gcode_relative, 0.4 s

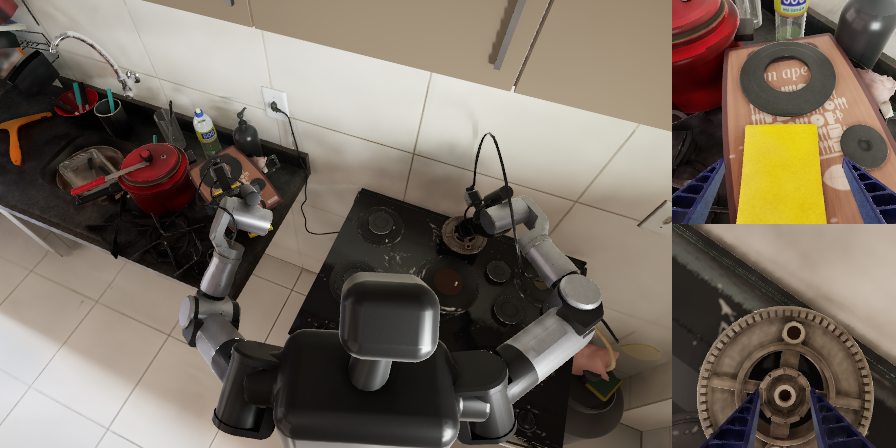R 539 -328 54, 44 13 -89, 28 -96 0, 39. L 564 404 184, 72 40 -57, 50 -86 3, 94. Camera -165 38 1162, 54 4 -84, 5 -100 -1

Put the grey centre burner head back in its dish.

T1 G91 G1 X-0.1 Y-0.7 Z-1.7 A0.0 B0.1 C0.0 S27.4
T2 G91 G1 X0.0 Y0.0 Z0.0 A0.0 B0.0 C0.0 S94.4
